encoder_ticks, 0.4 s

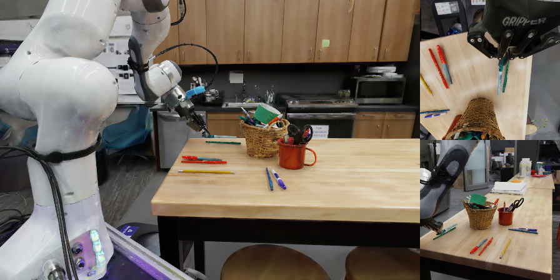R joints 11 30 17 -105 -58 116 -50, 616 151 46, 25 -61 -75, 92 39 0, 12. Camera -200 -502 306, 76 59 -26, 61 -79 -2
2177,2390,2246,858,1392,3363,1475,12

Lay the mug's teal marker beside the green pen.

2173,2407,2245,843,1369,3397,1484,0
